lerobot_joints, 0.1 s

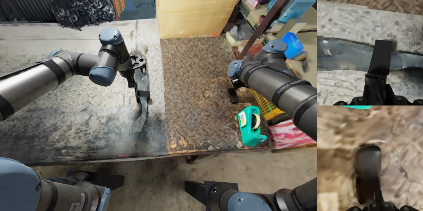R joints -90 -113 -99 -57 91 173, 601 -483 79, 1 2 -100, -10 99 2, 0. L joints -97 -99 -106 -59 86 66, 528 132 166, 9 -7 -99, -96 -28 -7, 28. Camera 103 -35 761, 45 3 -89, 7 -100 0
{"right_j1.pos": -90.3, "right_j2.pos": -113.5, "right_j3.pos": -98.9, "right_j4.pos": -57.0, "right_j5.pos": 91.0, "right_j6.pos": 173.4, "right_grip.pos": 0, "left_j1.pos": -97.1, "left_j2.pos": -99.3, "left_j3.pos": -105.6, "left_j4.pos": -59.4, "left_j5.pos": 86.4, "left_j6.pos": 66.4, "left_grip.pos": 31}

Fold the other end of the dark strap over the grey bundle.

{"right_j1.pos": -91.5, "right_j2.pos": -113.4, "right_j3.pos": -99.0, "right_j4.pos": -57.6, "right_j5.pos": 89.9, "right_j6.pos": 175.3, "right_grip.pos": 0, "left_j1.pos": -97.1, "left_j2.pos": -99.3, "left_j3.pos": -105.6, "left_j4.pos": -59.4, "left_j5.pos": 86.4, "left_j6.pos": 66.4, "left_grip.pos": 0}
